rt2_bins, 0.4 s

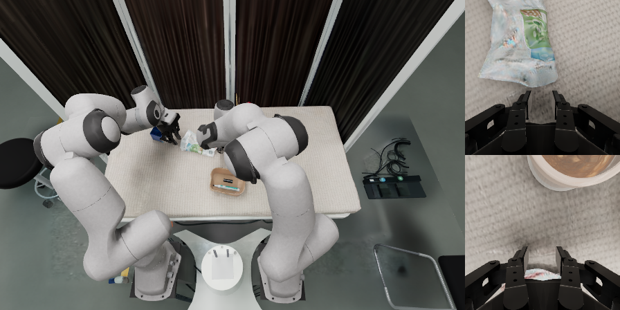R 522 5 32, -1 6 -100, -97 23 2, 36. L 556 238 46, -13 -31 -94, -92 39 0, 27. Camera -129 -46 1130, 48 0 -87, 1 -100 1

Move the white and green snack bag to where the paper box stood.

0 128 128 123 128 128 128 147 128 128 123 128 128 128 173
